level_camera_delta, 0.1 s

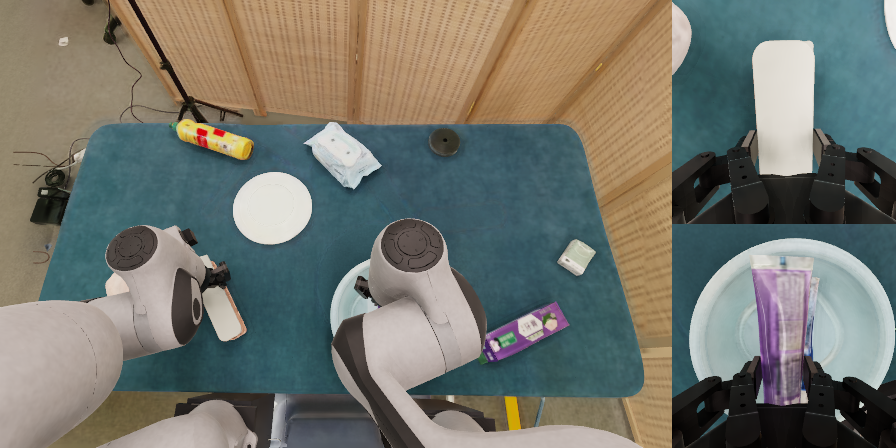R 94 713 115, 4 100 -4, 94 -5 -33, 36. L -290 796 158, -2 100 2, 87 1 50, 48. Camera 871, -1 93 37, 100 1 0

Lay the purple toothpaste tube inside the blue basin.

R475521482500492502464 L502511501497499498490
